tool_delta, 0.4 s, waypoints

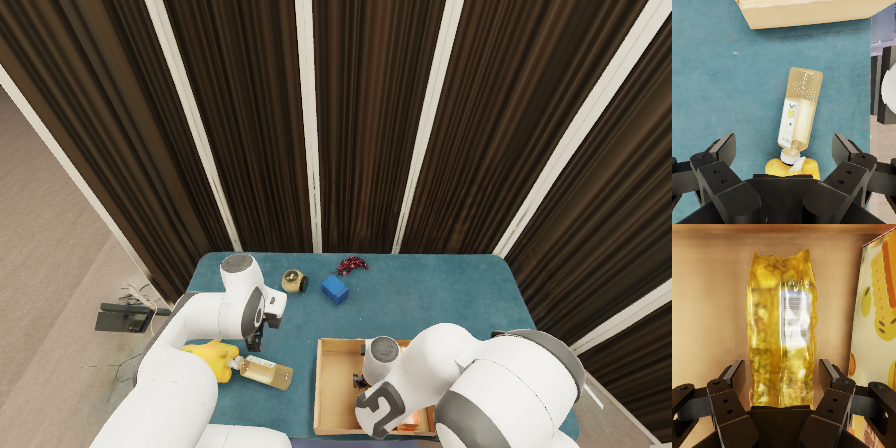R 121 1081 279, 0 100 0, 100 0 0, 66. L -214 877 369, 2 100 -7, -12 -7 -99, 85. Camera 1120, 0 73 68, 100 0 0

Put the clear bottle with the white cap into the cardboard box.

R506519351500500512501 L480527629493501519500
